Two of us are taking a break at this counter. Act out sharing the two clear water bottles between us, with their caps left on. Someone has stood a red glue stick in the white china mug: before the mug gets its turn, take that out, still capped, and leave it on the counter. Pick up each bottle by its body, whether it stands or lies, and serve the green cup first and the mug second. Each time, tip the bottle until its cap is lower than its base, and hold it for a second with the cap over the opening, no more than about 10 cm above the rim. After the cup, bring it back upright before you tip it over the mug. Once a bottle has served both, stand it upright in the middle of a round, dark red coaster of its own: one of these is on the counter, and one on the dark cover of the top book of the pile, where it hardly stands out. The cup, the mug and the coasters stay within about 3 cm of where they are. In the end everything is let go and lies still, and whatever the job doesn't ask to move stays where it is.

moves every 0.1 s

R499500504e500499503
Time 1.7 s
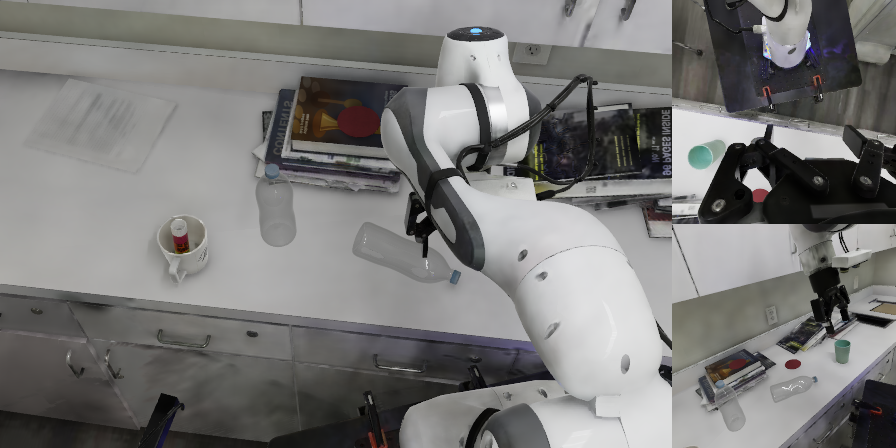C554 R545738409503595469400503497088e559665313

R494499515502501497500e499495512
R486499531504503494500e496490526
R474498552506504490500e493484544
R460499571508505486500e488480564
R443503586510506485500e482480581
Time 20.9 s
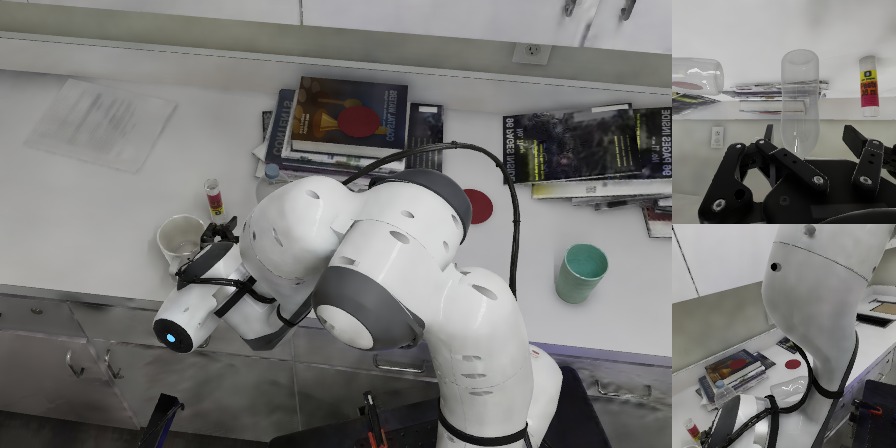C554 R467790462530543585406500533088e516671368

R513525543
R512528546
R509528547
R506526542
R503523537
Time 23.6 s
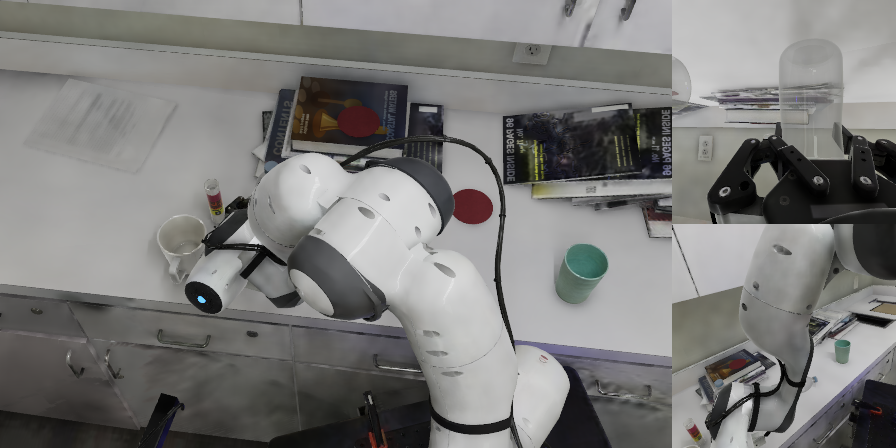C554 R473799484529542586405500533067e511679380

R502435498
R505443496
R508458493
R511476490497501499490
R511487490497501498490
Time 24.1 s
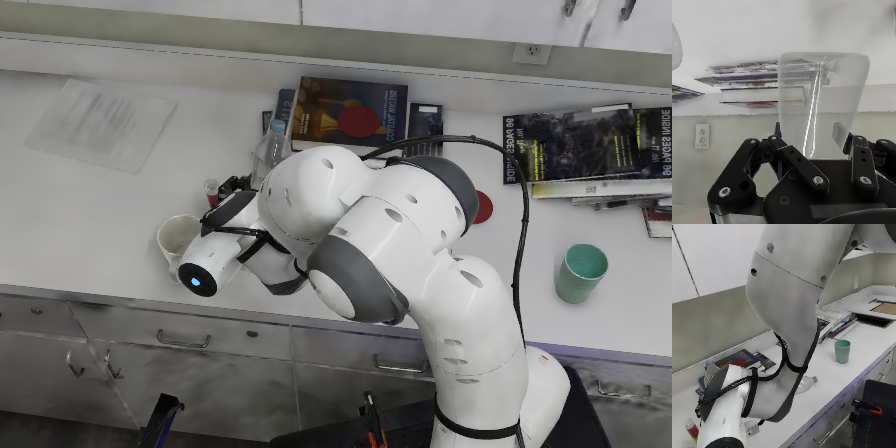C554 R472787486528541587405498532066e517674376

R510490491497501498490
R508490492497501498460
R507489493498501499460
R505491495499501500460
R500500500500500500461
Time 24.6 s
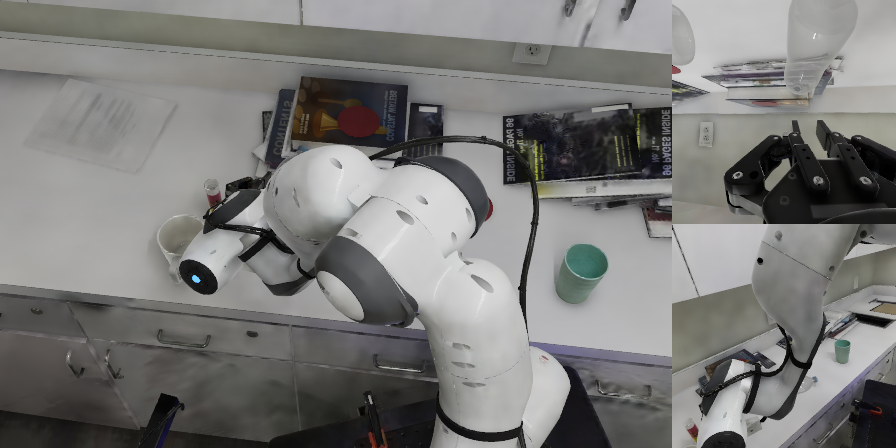C554 R474784484530542586405500533023e519672375

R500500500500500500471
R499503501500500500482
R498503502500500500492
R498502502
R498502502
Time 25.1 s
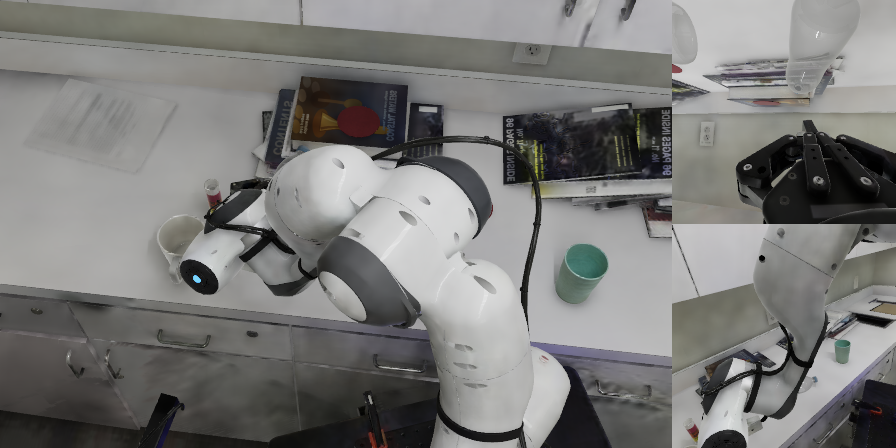C554 R474784484530542586405500533000e520672374

R499506505494500502540
R499511508488500504540
R500514513482500507540
R500514519478501508540
R499515521476501509540
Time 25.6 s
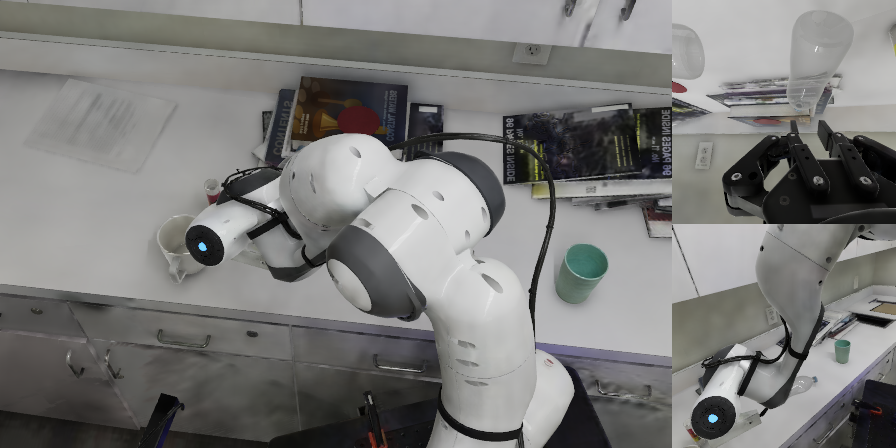C554 R475788485527561575406501533037e523671376

R498516522476500509540
R497518521476500509540
R496521520476500509536
R495524519475500508526
R494528519475500508517
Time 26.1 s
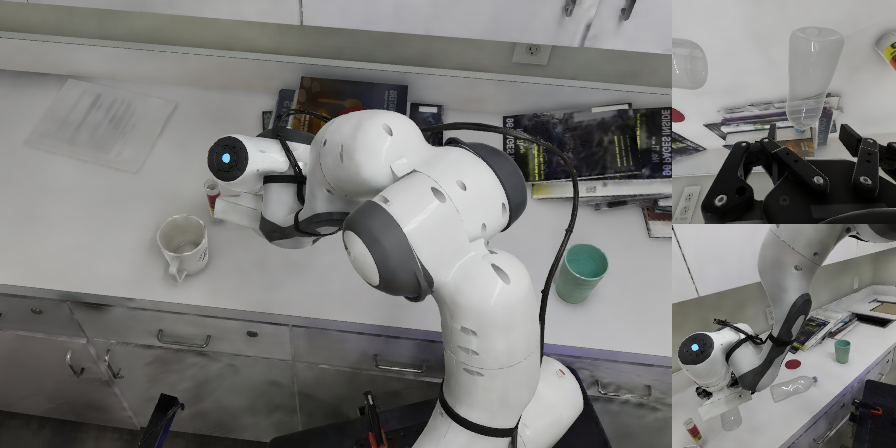C554 R476791489518585550406499534085e528672382

R493530518474499508507
R493532518474499508500
R494533517474500508500
R495533515473501507500
R494533512471501507500
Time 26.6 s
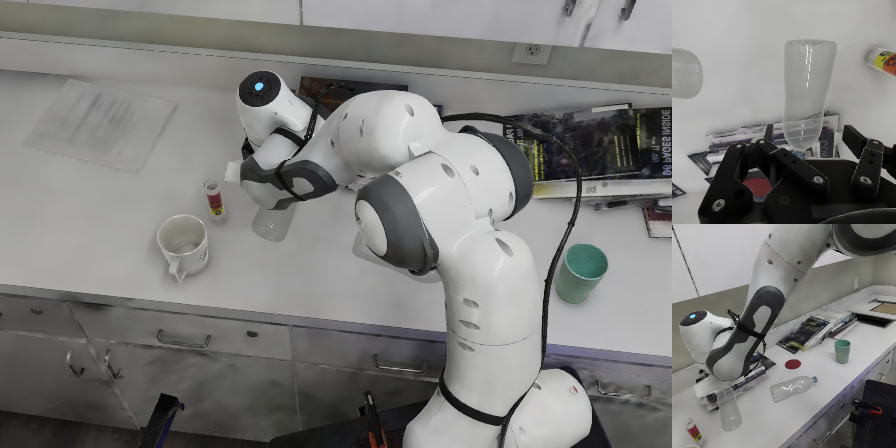C554 R476797494505597522406498533088e532677392

R493533509470501507500
R493543507478501505500
R492553506485501502500
R493557502491501500500
R492555498493501499500
